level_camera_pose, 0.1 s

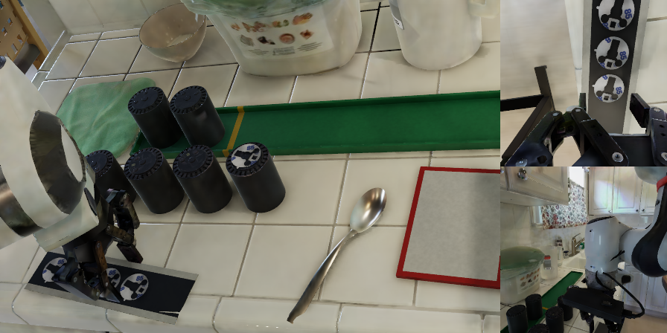R -390 667 505, -2 100 -2, 37 2 93, 56. Camera 708, -23 70 68, 95 31 0
R402667376498600498537502593056

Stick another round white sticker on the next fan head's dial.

R402670379500600499538501593055
